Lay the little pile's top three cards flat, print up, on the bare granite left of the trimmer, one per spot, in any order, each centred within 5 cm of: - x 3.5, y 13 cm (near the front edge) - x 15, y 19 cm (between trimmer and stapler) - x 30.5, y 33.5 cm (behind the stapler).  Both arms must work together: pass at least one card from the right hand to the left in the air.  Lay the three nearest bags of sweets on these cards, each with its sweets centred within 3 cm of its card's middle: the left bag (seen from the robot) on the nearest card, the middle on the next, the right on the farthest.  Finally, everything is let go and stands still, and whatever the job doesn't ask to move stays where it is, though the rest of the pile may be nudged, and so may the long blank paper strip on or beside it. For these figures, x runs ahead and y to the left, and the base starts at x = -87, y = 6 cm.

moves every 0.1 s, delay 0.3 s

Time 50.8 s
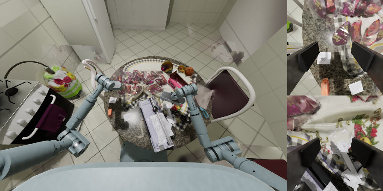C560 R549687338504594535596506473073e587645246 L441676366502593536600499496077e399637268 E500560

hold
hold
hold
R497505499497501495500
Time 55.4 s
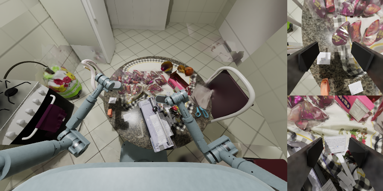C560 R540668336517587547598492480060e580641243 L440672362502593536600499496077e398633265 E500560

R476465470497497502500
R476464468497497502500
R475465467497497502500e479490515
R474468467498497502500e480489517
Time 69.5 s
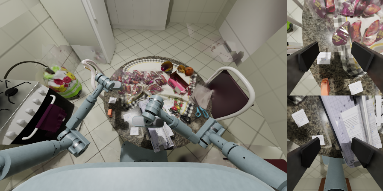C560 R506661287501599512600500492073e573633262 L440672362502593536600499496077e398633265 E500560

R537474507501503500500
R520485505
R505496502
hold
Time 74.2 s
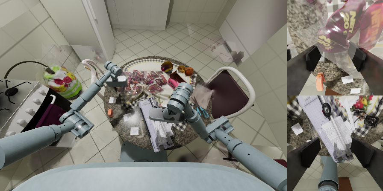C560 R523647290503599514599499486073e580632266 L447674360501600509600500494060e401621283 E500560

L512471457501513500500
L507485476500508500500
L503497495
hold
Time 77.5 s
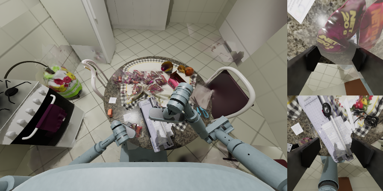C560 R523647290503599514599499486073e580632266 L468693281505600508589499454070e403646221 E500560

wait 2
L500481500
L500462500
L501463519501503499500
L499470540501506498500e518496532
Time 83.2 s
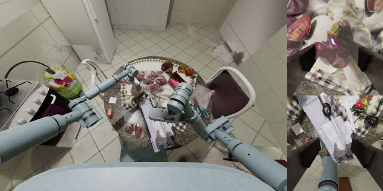C560 R523647290503599514599499486073e580632266 L480690376514598511562500422069e419604296 E500560

L500501500500500500495
L500501500500500500495
L500494500500500500506
L500488500
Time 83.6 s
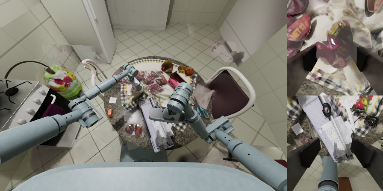C560 R523647290503599514599499486073e580632266 L480690376514598511562500422067e419604296 E500560

L500477500
L500466500
L495467482500499499500
L490471463e465523488
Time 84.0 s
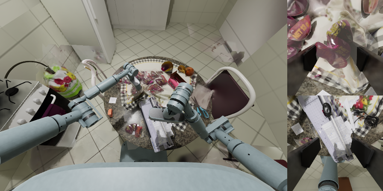C560 R523647290503599514599499486073e580632266 L480685374513599510562500422067e417605295 E500560

L488474456500498500500e465523486
L484476457
L487475457501499500500
L486475457500498500500
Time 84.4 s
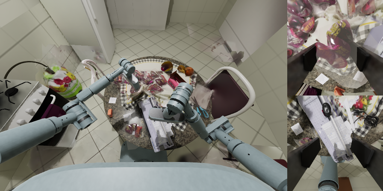C560 R523647290503599514599499486073e580632266 L476670363513599511564499423067e408610293 E500560

L493486476
L499498495
hold
hold
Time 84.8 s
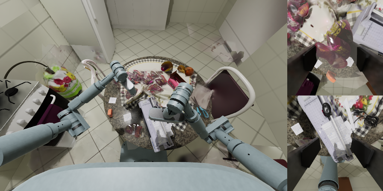C560 R523647290503599514599499486073e580632266 L472659347514598511566500425067e400617287 E500560

hold
L497509494e496507493
L490529477501499501500e488522476
L483550454e478537454
L480559436499499500500e473542438
L481556427e472538432
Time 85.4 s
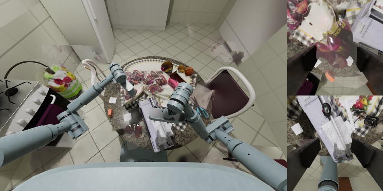C560 R523647290503599514599499486073e580632266 L470665344513598513566501425067e397622280 E500560

L485543433498499500500e476527440
L491526453e485516460
L496510480e493506483
L499502496
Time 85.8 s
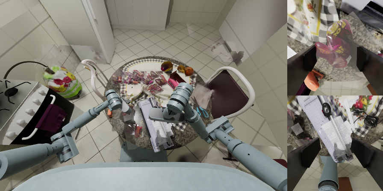C560 R523647290503599514599499486073e579632266 L463687316513599512568500426067e388635260 E500560

hold
hold
hold
L500502500
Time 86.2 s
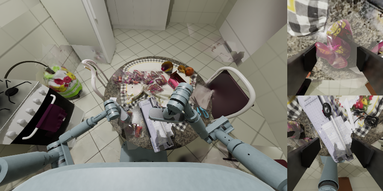C560 R523647290503599514599499486073e580632266 L462689311513599511568500426066e385638252 E500560

L500503500
L500503500
L500503500e509506487
L500503500e511507485
L501504499
L500500500
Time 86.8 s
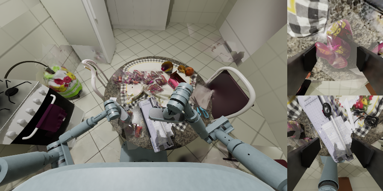C560 R523647290503599514599499486073e580632266 L461689313512598513568501426066e386639252 E500560

L500500500
hold
hold
L500501500500500500515
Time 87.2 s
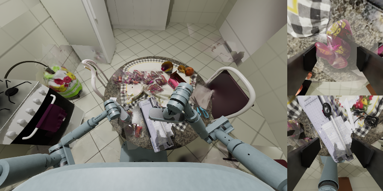C560 R523647290503599514599499486073e580632266 L461690312513598512568501426066e388640249 E500560

L500501500500500500515
hold
hold
hold
hold
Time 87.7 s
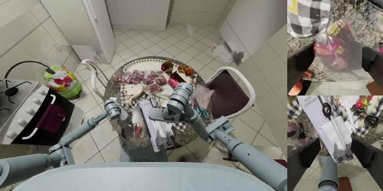C560 R523647290503599514599499486073e580632266 L461690312512598512568501426081e388640250 E500560

L500481499
L500462499
L514463517501499498495
L526469533502497497495e534493525
L529471537502496497492e538490526
L530471536502497497492
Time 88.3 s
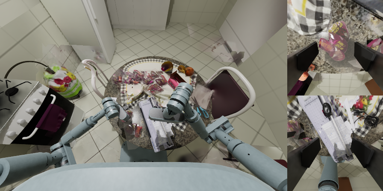C560 R523647290503599514599499486073e580632266 L463680314513598512568500427079e393638254 E500560

L530470537502497498492
L529470537502496498492
L529470537503496497492
L529470537502497497492e515472537
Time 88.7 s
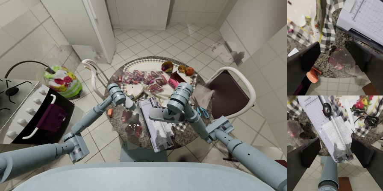C560 R523647290503599514599499486073e580632266 L476668329516598515572499430068e406633266 E500560

L529470536502497497492e512468540
L527468540503497498493
L516482522
L504495505e500494507
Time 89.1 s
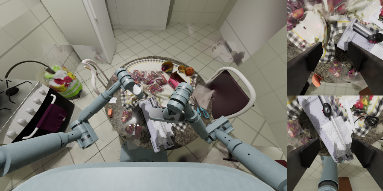C560 R523647290503599514599499486073e580632266 L488655345519596520576498435056e415623279 E500560

Le496498503
hold
hold
hold
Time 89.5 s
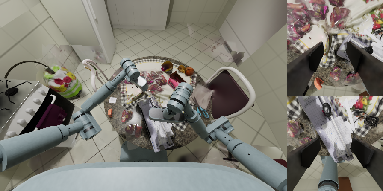C560 R523647290503599514599499486073e580632266 L493650350520596520576498435054e418617285 E500560

L503502502e501499501
L512509506e503495504
L522517511500500499500e505491508
L528524516500500498500e506487511
L529530520e508484513
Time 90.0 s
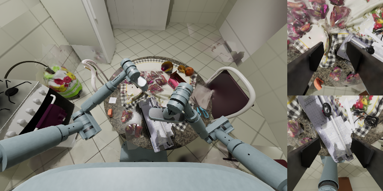C560 R523647290503599514599499486073e580632266 L494652352520596521577498436054e418615287 E500560

L526533523500499499500e510482513
L522534525501497498500e510481513
L514534527502496498500e509481512
L508528528502496499500e509482511
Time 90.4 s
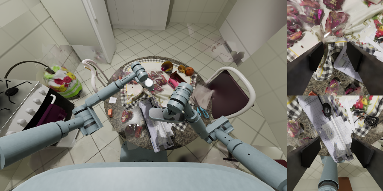C560 R523647290503599514599499486073e580632266 L507665360523595521577495436054e422609291 E500560

L502523526502496500500e509483510
L499516521502496499500e506487507
L497509512e503493504
L498504504e502497502
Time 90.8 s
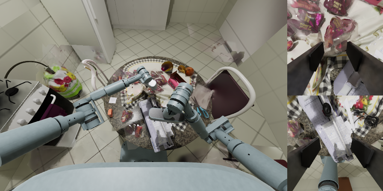C560 R523647290503599514599499486073e580632266 L512678372524594525580495441054e425602296 E500560

hold
hold
hold
hold
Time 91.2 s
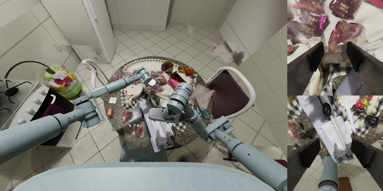C560 R523647290503599514599499486073e580632266 L512680375524593526582495442054e426600297 E500560

L500505501500501500500
L499509501500502500500
L499512500
L500514500e510511489
L500509499e509511489
L502508497
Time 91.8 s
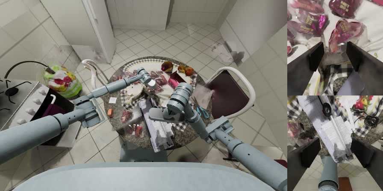C560 R523647290503599514599499486073e580632266 L511683376525593526581496441054e427600296 E500560

L500512499
L500512500
L500510499
L500508499
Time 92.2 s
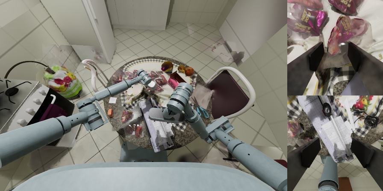C560 R523647290503599514599499486073e580632266 L512687376525593526581495441054e430602294 E500560

L500507500
L500504500500500500495
L500501499500500500495
L500500500500500500492
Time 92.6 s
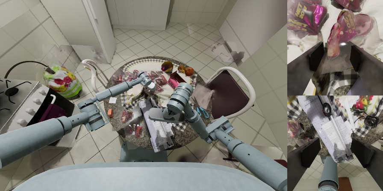C560 R525651294503599514599499486073e581636269 L513694379525593526581495441054e432606297 E500560

L500501500500500500492
L500500500500500500492
L500500500500500500492
L499501500500500500492
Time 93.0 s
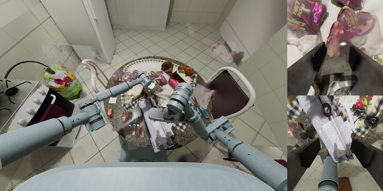C560 R525651294503599514599499486073e581636269 L513694379525593526581495441044e433606297 E500560

L500501499500500500492
L500501500500500500492
L500500500500500500492
L500500500500500500492
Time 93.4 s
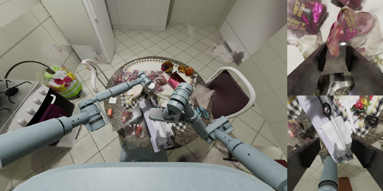C560 R525651294503599514599499486073e581636269 L513694379525593526581495441032e433606297 E500560

L500500500500500500492
L500501500500500500492
L500501500500500500492
L500500499500500500492
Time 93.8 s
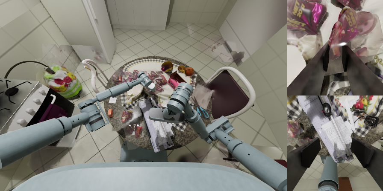C560 R525651294503599514599499486073e581636269 L513694379525593526581495441020e433606297 E500560

L500500499500500500495
L500501500500500500495
L500495500500500500506
L500488500
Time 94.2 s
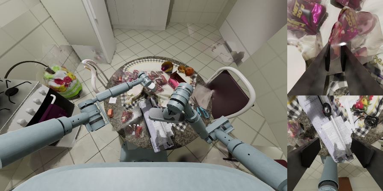C560 R525651294503599514599499486073e581636269 L514694379525593526581495441018e433606297 E500560

L500476500
L500466500
L482467494500494500500
L463470487500488500500
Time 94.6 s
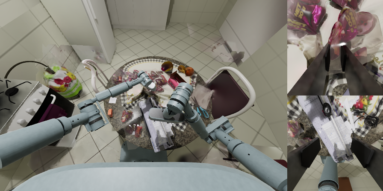C560 R525651294503599514599499486073e581636269 L513689378524594526581495441018e430607297 E500560

L457473485501486500500e464528487
L458474483500486500500e470525485
L459474484500486499500
L457475484500486500500
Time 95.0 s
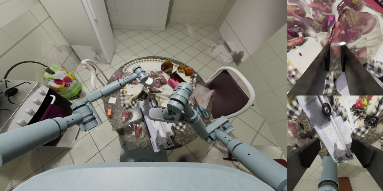C560 R523647290503599514599499486073e580632266 L498671371519593530589497454018e417608293 E500560

L457474484500486500500
L458474484500486500500
L477485491501493500500
L495497498
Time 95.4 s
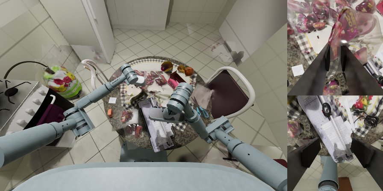C560 R523647290503599514599499486073e579632266 L481658364513593533597496474018e407616288 E500560

hold
hold
hold
L489511497499497499500e492508492
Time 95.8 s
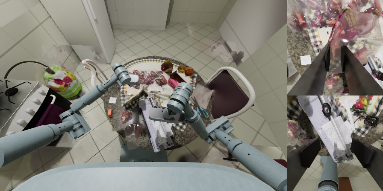C560 R523647290503599514599499486073e580632266 L474655362510593535598496481018e401619285 E500560

L459537490498492497500e471525471
L424563477498486497500e448540444
L398574462498483500500e434540424
L392568453499484502500e432530418
L406549454500488503500e442516426
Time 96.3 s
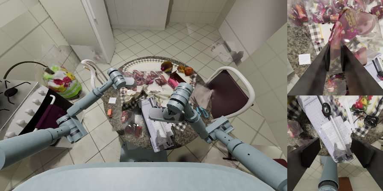C560 R525651294503599514599499486073e581636269 L459672361510593535599492492018e392629277 E500560

L439528466500493503500e463506451
L476512484499497502500e486501481
L496503496
hold
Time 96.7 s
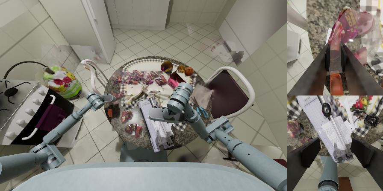C560 R524651294503599514599499486073e581636269 L421694344500593536599496512018e371639251 E500560

hold
hold
L500501500
L500503500
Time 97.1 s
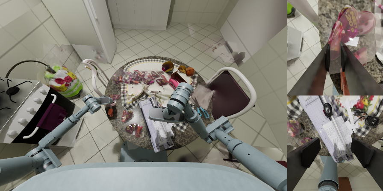C560 R525651294503599514599499486073e581636269 L420694344500593536599496512018e368639248 E500560

L500504500
L500504500
L500503500
L500500500
L500500500
hold
